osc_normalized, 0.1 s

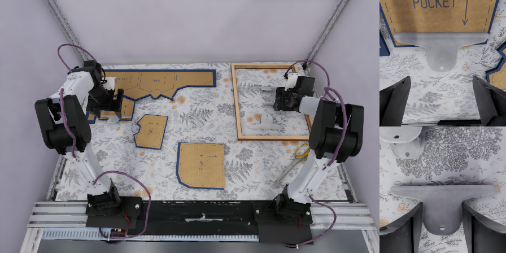R 462 -371 30, 68 4 -74, 5 -100 -1, 51. L 360 383 74, 15 -1 -99, -1 -100 1, 86. Camera -126 1 855, 49 4 -87, 4 -100 -2

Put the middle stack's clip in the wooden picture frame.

[0.000, 0.000, 0.000, 0.000, 0.000, 0.000, 0.76, 0.000, 0.000, 0.000, 0.000, 0.000, 0.000, -0.99]
